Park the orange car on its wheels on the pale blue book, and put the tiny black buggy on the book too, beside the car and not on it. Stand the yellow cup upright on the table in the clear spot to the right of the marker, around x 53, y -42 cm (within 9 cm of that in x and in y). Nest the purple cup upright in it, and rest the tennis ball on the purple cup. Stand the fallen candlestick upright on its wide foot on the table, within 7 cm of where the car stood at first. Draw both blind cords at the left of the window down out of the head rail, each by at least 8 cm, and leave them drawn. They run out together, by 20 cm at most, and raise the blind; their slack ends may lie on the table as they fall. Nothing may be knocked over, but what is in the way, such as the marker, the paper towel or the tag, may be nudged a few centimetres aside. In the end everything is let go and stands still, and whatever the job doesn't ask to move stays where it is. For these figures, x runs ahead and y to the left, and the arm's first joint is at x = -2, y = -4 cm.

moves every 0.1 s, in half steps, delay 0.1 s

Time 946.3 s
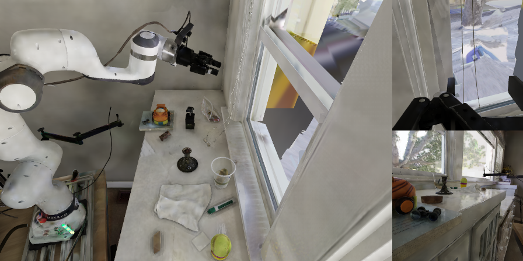C541 R522592447594526479477502403064e376570378

R516504507496496504500
R512506505
R510504503
R508502500
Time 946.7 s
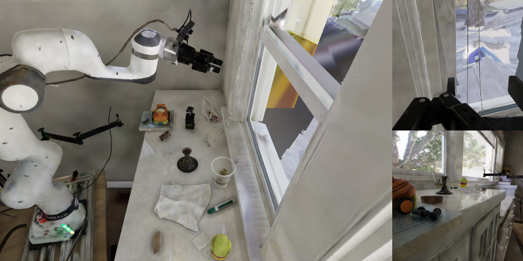C541 R524591448595526480479501402064e378570378

R506500500
hold
hold
hold
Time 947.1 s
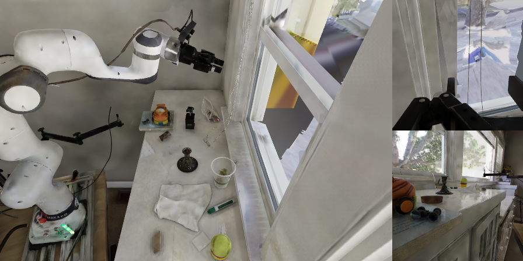C541 R525591448595526481480500402064e379570378

hold
hold
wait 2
R526510491
R555518483
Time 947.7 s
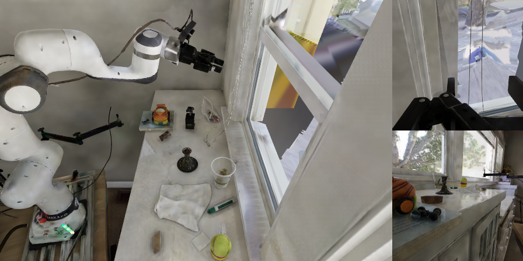C541 R525591448595526481480500402064e379570378

R555516485
R567518485500500498493
R573516488500498498493
R571514492500498498492
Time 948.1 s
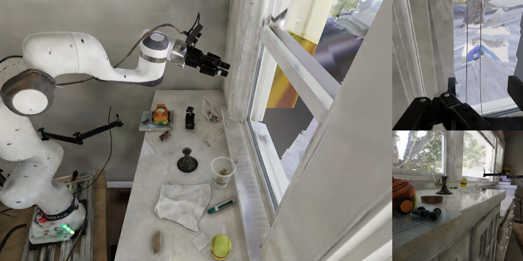C541 R532594445594527480479500402059e384572378

R568514493
R560510497
R550508501
R534502504498498496460
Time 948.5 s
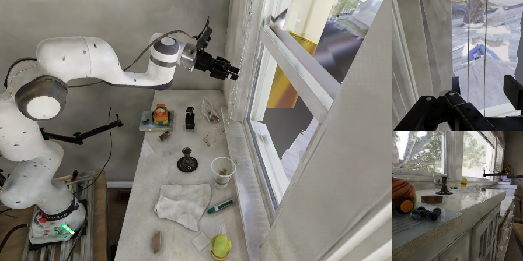C541 R540596443594528480479500402054e390574378

R522498505498498496460
R512496509498498496460
R506496508498498496460
R504496508498498498468
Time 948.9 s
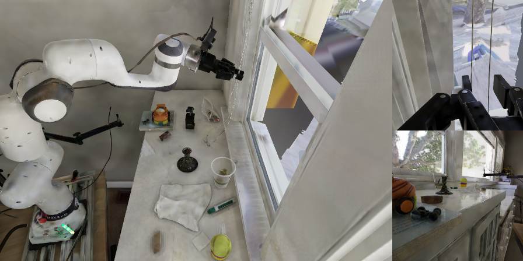C541 R544597442594528480479501402028e394575378

R502496508496498498477
R502498506498498498487
R502500506
R502500504
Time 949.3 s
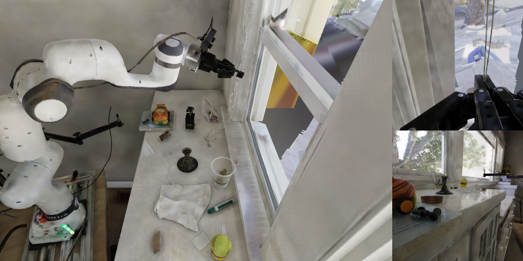C541 R544597443594527480479500402004e394575378

R500500504
hold
hold
hold
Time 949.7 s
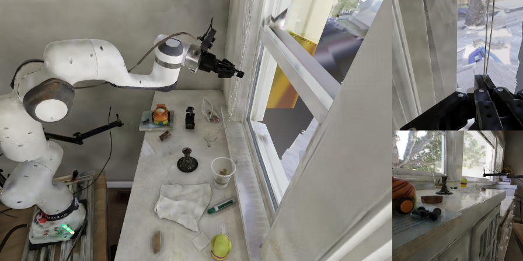C541 R544597443594526480480500402004e394576378

hold
R500530498
R500560498
R498572498
R496598498
